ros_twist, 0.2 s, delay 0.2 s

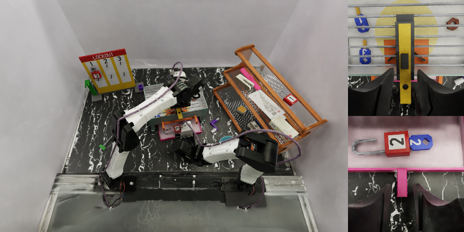R 218 -26 38, 84 18 -51, 21 -98 0, 37. L 338 1 200, 62 16 -77, 22 -98 -3, 36. Camera -192 2 962, 51 2 -86, 1 -100 -2

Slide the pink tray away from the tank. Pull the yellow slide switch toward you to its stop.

right_twist: {linear: {x: -0.002, y: 0.000, z: -0.019}, angular: {x: 0.00, y: 0.00, z: 0.00}}
right_gripper: {position: 0.036}
left_twist: {linear: {x: 0.018, y: 0.003, z: -0.021}, angular: {x: 0.00, y: 0.00, z: 0.00}}
left_gripper: {position: 0.036}
